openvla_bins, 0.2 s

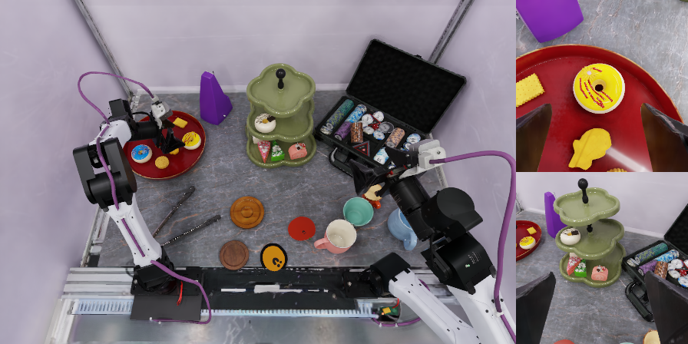R 245 -34 671, -36 -83 43, 93 -31 18, 87. L -278 -132 1077, 78 -20 60, 51 76 -41, 84. Camera 954, -3 -49 -87

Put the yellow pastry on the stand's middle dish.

128 128 128 128 128 128 255 125 128 129 128 128 128 249
